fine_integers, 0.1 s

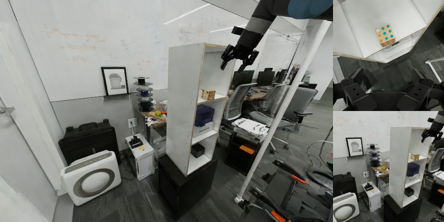R 502 -58 185, 37 -4 -93, -43 -89 -13, 85. Camera 172 510 216, 77 -49 -40, -52 -85 3
50215,-5829,18478,-29530,7054,-5884,8500

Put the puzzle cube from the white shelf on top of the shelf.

52873,-6898,14841,-29547,5883,-7310,8500
